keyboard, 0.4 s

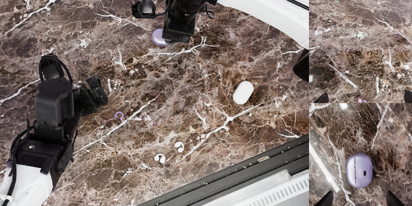R 42 686 330, -24 97 2, 10 1 99, 69. L -179 661 170, 1 71 70, 93 -27 26, 95. Camera 757, 0 98 19, 100 0 0

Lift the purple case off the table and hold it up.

R> a10 f20 s1 q1 x1
